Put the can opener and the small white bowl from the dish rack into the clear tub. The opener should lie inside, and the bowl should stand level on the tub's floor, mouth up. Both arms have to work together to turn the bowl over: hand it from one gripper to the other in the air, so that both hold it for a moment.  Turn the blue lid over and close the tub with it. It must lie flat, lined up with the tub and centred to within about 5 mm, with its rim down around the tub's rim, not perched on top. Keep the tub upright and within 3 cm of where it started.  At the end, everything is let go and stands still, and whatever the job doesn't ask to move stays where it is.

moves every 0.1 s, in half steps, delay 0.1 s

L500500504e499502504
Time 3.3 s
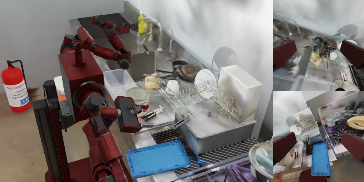C534 R515711516587537533521532408091e481715428 L497711749582544536549476416092e485738709

R500504500 L500504515502498501500e499510514
R500504500 L498508532506496502500e495520528
L498510549507492503500e490528546
L496512563509490504500e485538559
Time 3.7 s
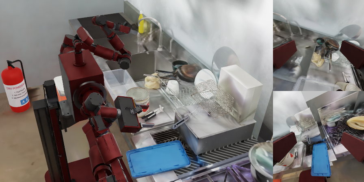C534 R515711516587537533521532408091e481715428 L497712754581543539552478417092e484741713

L494514575513490505500e478544571
L489518586514490508500e469552584
L486520594516488509500e459554591
L483520603518488509500e447560601
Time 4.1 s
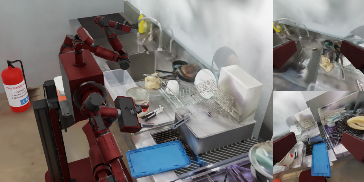C534 R515711516587537533521532408091e481715428 L496714771575543550559489420092e478750729

L477522605517490511500e433560609
L472522607518490514500e418558614
L469522606520492514500e402556616
L466520601518496514500e390548613
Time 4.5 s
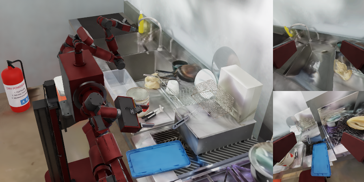C534 R515711516587537533521532408091e481715428 L492718793568541561566504425092e463762752

L461522598517498517500e373538613
L460520590517498517500e365524607
L456518584516500519500e351510604
L456516573512504520500e349490593
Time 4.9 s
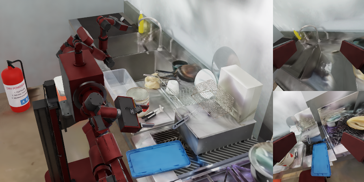C534 R515711516587537533521532408091e481715428 L484723813562541567565521427092e436768775

L456512562510506519500e344472584
L456510551507506520500e344452573
L458506539503506520500e350430563
L464504526501508520500e359412551
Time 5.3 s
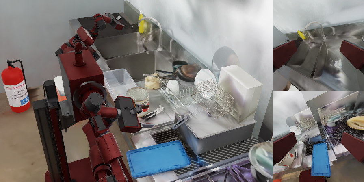C534 R515711516587537533521532408091e481715428 L475725826558546567559533426091e403761793

L465500516498508521500e363396540
L471496503494508519500e384382527
L475492492493508519500e397368515
L485492479491506518500e421362505
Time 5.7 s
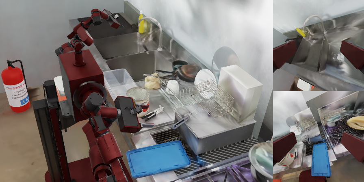C534 R515711516587537533521532408091e481715428 L469725829555556562550538422091e377739801

L491492468490504520500e438354495
L499492459489504517500e457352485
L506492448488504514500e473356476
L513500441487504516500e494360472
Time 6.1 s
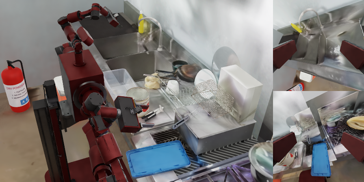C534 R515711516587537533521532408091e481715428 L468724822550567555543535417091e364709799

L518500438485502516500e508370464
L522502433486500514500e522376461
L526506431487500512500e532388459
L527508431489500513500e538402459
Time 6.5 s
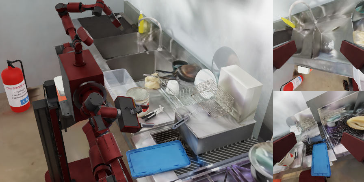C534 R515711516587537533521532408091e481715428 L472723809543577547540530414091e366682792

L527510433489500511500e542414459
L525514437490500509500e542426461
L523514442490500509500e540440464
L520514450493500508500e536452469
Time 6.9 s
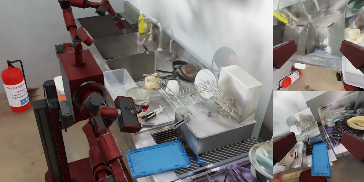C534 R515711516587537533521532408091e481715428 L478725796537584540540525412091e374664784

L514512458493500506500e529464475
L510510470496500505500e520476482
L505506483e513486490
L501504492e503496497
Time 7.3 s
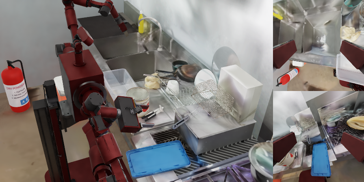C534 R515711516587537533521532408091e481715428 L481727789534586537540523411091e380657779

L500502496
L500502496
L500502496
L499502497
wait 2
L504498500e505496498
L515494506501496503500e524486488
L530490510503492508500e555472477
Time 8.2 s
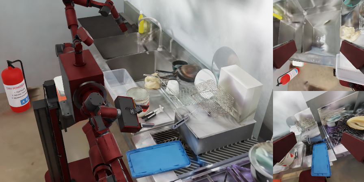C534 R515711516587537533521532408091e481715428 L482727788533587538540523411091e383656778

L550488505506490511500e586462463
L574492493510490513500e616460447
L600502471509492514500e644468435
L621520439505498515500e665486426
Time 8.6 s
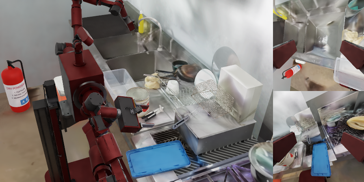C534 R515711516587537533521532408091e481715428 L495724788524586544544531416091e402650768

L641544401502502516500e680510415
L650576355498506516500e694538401
L646612313491512518500e693566389
L629640274484516519500e680594382
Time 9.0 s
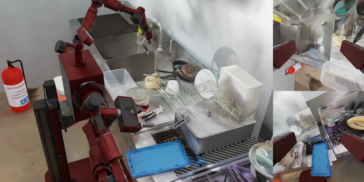C534 R515711516587537533521532408091e481715428 L526735764516589543539535415091e439653749

L598664242477518521500e662616375
L559670228470518522500e631626376
L523660225467516523500e603630377
L490650229467516523500e578628380
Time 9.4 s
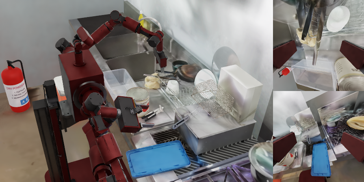C534 R515711516587537533521532408091e481715428 L544767709506597524524522405091e471676724

L466622260468514522500e550612395
L455594299472510521500e531592411
L456566351478506517500e518570432
L471536417488504508500e508538464
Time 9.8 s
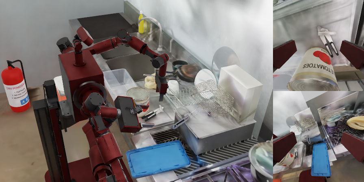C534 R515711516587537533521532408091e481715428 L538791662492600502514503401091e481698704

L488512465e502516484
L498502495
hold
hold
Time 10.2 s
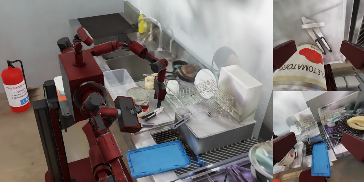C534 R515711516587537533521532408091e481715428 L535794654490599499512500401091e482702700

hold
L496508500501494503484
L490518498500488504484
L490526498499490504495
L492528499499492502500
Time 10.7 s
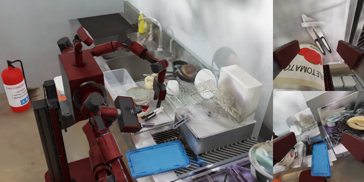C534 R515711516587537533521532408091e481715428 L534796654488599498518500402077e482703700

L492528499499490502500
L492526499499492502500
L494524500499494502500
L496526500
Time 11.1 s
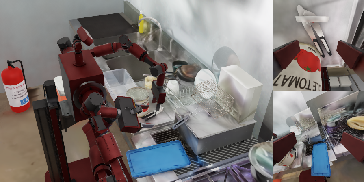C534 R515711516587537533521532408091e481715428 L533802653487599497523500403077e483706700

L497528501
L498528499
L498528499500498500500
L500528500
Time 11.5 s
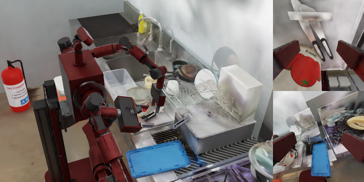C534 R515711516587537533521532408091e481715428 L532808653487599496525500403077e483709700

L500530500
L498524499
L497520501
L499526502
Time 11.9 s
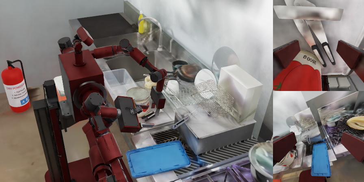C534 R515711516587537533521532408091e481715428 L532813654487599496526500403077e484712700

L500530500
L500520500
L498510499
L500506500
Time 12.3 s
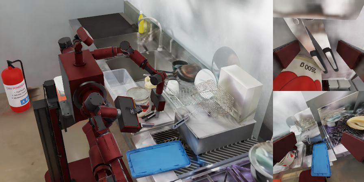C534 R515711516587537533521532408091e481715428 L532818654487599496526500403077e484715699

L506504490501498498500
L513502479501496496500
L513500479501496496500
L512502481502494494485
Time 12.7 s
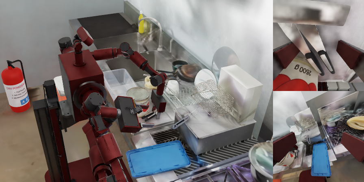C534 R515711516587537533521532408091e481715428 L534818651489599497528500404077e484716696

L513502477505490493485
L514500475505488493495
L513500477503488493500
L513502477503482493500
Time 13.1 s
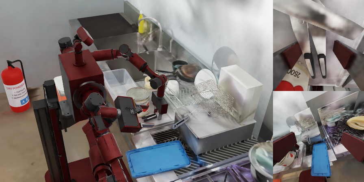C534 R515711516587537533521532408091e481715428 L537818647494600499535501406061e483717691

L515502478504474491500
L511500483503478493500
L506500490501486496500
L502500494501492498460
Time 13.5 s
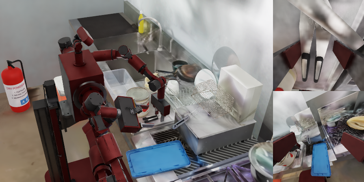C534 R515711516587537533521532408091e481715428 L539819643499600501549501413061e482716686

L501500498500498500460
L500500500500500500460
L500500500500500500460
L500500500500500500460
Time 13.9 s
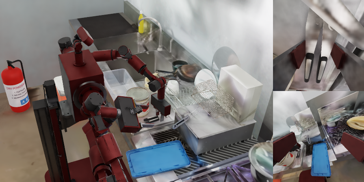C534 R515711516587537533521532408091e481715428 L540819642500600500552500414045e482716686

L500486500
L500472500
L500454500
L502442501
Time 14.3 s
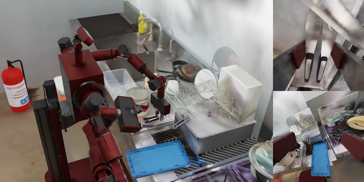C534 R515711516587537533521532408091e481715428 L539815642500600501551501414045e482713686

L502428501
L502422501
L504408501
L502398501
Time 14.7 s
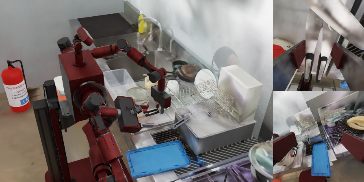C534 R515711516587537533521532408091e481715428 L539800642499600501551501414045e481704687

L497390501
L491392501
L471398503
L448404505
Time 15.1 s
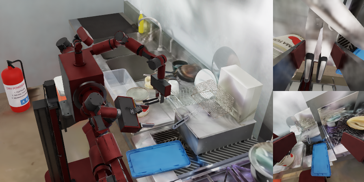C534 R515711516587537533521532408091e481715428 L537778642499600501551501414045e478691689

L455426506
L465450506
L481474503
L497490501
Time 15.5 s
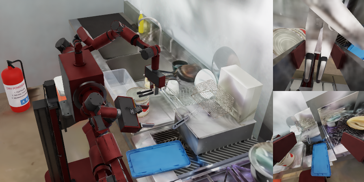C534 R515711516587537533521532408091e481715428 L528764643500600501551501414045e473678694

hold
hold
L494500510500496500490
L486500520500490500490
L484500524500490500490
